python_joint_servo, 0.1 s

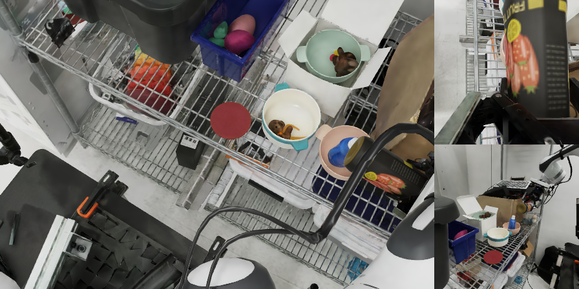R joints -61 63 34 -64 9 107 40, 633 -339 163, 22 62 -75, 96 0 29, 67. Camera 183 -235 1110, 31 21 -93, 56 -83 0
arm.servo_j([-1.056, 1.108, 0.585, -1.121, 0.155, 1.869, 0.697])
arm.gripper.move(0.067)

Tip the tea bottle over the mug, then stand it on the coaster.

arm.servo_j([-1.057, 1.118, 0.607, -1.085, 0.172, 1.839, 0.665])
arm.gripper.move(0.027)
